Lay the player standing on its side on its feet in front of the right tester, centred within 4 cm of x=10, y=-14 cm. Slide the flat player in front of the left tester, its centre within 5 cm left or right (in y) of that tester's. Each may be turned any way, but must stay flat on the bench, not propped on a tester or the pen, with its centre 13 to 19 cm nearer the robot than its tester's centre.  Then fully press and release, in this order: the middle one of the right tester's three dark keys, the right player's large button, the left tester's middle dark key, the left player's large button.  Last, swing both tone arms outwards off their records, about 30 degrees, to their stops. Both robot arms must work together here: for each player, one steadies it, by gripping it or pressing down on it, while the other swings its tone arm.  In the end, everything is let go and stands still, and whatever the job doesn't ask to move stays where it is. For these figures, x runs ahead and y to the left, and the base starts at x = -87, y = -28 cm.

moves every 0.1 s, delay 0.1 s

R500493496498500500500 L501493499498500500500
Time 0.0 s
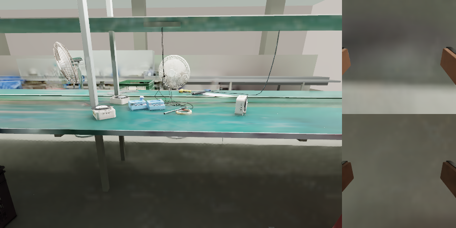C517 R616705401497567574600503501074e623669263 L384720382498568574600501501074e381672242 E500517

R500486493496500500500 L501485498496500500500
R502472488493500499500 L502471497493500500500
R502461481490500499500 L504459495489500500500
R502454481490500500500 L505452497489501499500
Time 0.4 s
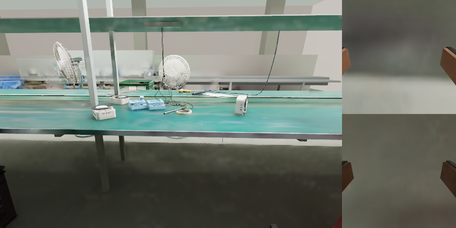C517 R616697396498575567600502501074e623668267 L385711379498575566600501501074e379671248 E500517

R503452480489500499500 L505449497489501499500
R503451480489500499500 L504447497488500500500
R502451480489500499500 L504447497488500500500
R503451480489500499500 L505447499489500499500
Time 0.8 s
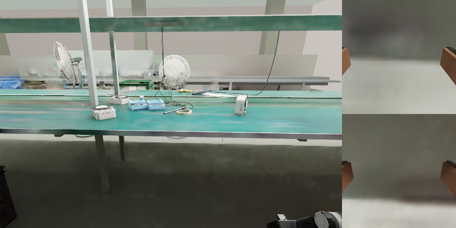C517 R617677385499586551600501501074e625663281 L386690376499587549600501501074e378667267 E500517

R503451481489500499500 L505448499490500499500
R503450486492500499500 L506446501493500500500
R503449490495500500500 L507447502496500500500e517477546
R503449495 L508449502e519478540
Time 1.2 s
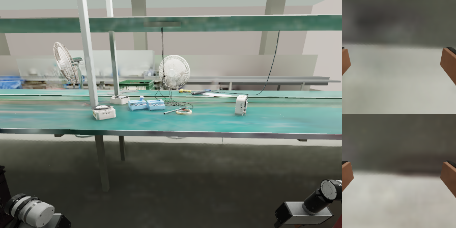C517 R618658377500593537600500501074e627654297 L388671374499593536600501501074e380660288 E500517

R504448501500500500500 L509448502
R504449502 L509449502
R504448503 L509449503
R504448502 L509449503
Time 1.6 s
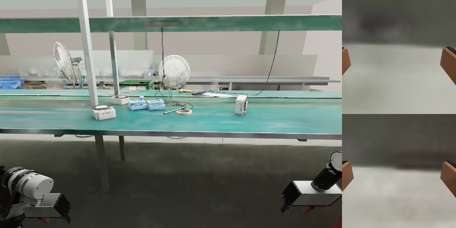C517 R619633375499594534600500501074e629638315 L392646374499594534600500501074e387648306 E500517

R504448502 L509448503
R504452502 L509451502501502499500e519465531
R504454502 L509453502501504499500e518465528
R505464501500502500500 L510457502501506499500
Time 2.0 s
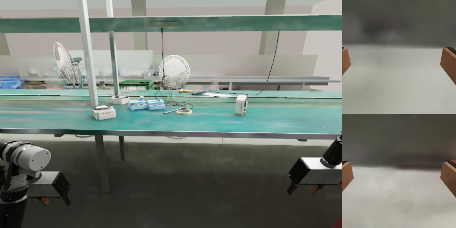C517 R621612375500594534600500501074e631622327 L395625374501594534600500499074e393633321 E500517

R505472501 L511461502501508499500
R505477501500502500500 L511463501501510499500
R505479501500503500500 L511463501502510499500
R505480500500503501500 L511463501502510499500
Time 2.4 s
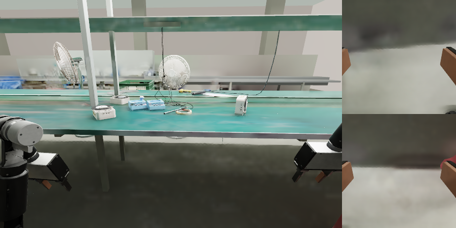C517 R624600375501594534600500497074e631611332 L400608374507594535599498485074e398619329 E500517

R501480500500502502500 L511463501501510499500
R505478500500503500500 L511463500501510499500
R505477500500503500500 L511464500501511499500
R505475500499504501500 L510467500501512499500
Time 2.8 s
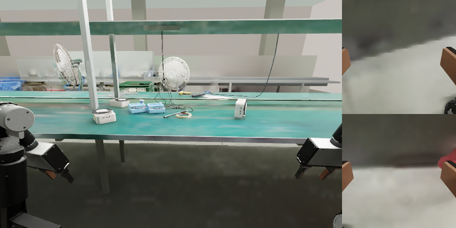C517 R624596375501594533600501494074e624607333 L403597371513593535596497471074e398610330 E500517

R505474500499504501500 L510469500501513499500e493471502
R503473500499503501500e488473502 L510471500501513499500e491473501
R504472500499503500500e488473501 L509472500502512499500
R503473500501503500500 L510472500502513499500
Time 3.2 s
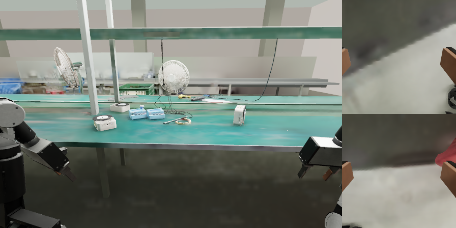C517 R632598371503594533599502487074e624609330 L413597369522592533587497451074e402610329 E500517

R501481501499502501500 L506483500500508499500
R502481501498502501500 L506483500500507499500
R504477500500503501500 L509477500501512499500e486478500
R503483500499502500500 L505484500501507499500e482485499
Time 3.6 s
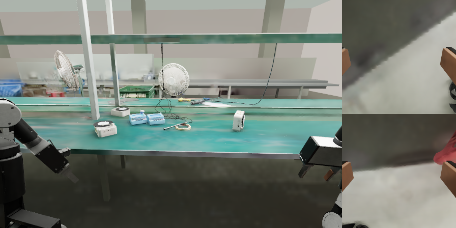C516 R626595374503595532598503482074e616605334 L410593374529591530578496437074e394607334 E500517

R503482500499503500500 L503485500500506500500
R504477502501504501500 L507483500501511499500
R502483502499502500500 L504488500501507499500
R501483502498502500500 L503490500500507500500e486489497
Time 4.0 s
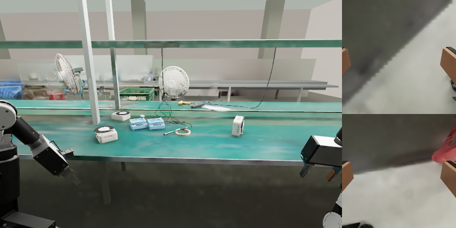C517 R630597375504595531598503478074e619607333 L415597373533590527570496428074e393610332 E500517

R502481504 L504491500501508499500e483489496
R501483504500501501500 L501494500500506500500
R501485503500502501500 L501496500500506500500
R501487503 L501496501501505499500
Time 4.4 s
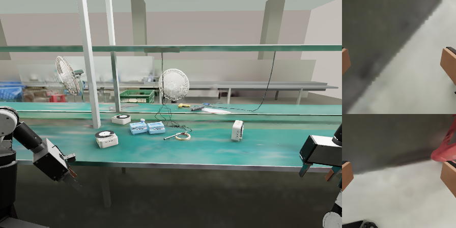C517 R629599375504595531597503476074e617608333 L415603372537590524561496421074e387615329 E500517

R500486504499501500500 L501495501500505500500
R500486504499502500500 L502496500500506500500
R501485504 L502495500500506499500
R501486504500502500500 L502496500500505499500e490493495
